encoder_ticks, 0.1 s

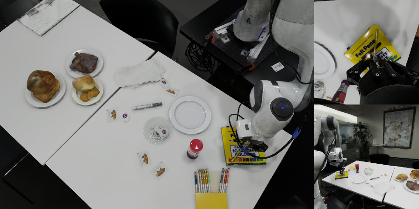R joints 32 37 4 -116 -7 154 38, 467 357 32, 0 0 -100, -4 100 0, 21. Camera 960 333 1037, -32 -33 -89, -72 70 0
2416,2472,2098,723,1973,3799,2483,21

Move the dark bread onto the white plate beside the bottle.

2391,2391,2107,658,1986,3795,2467,15
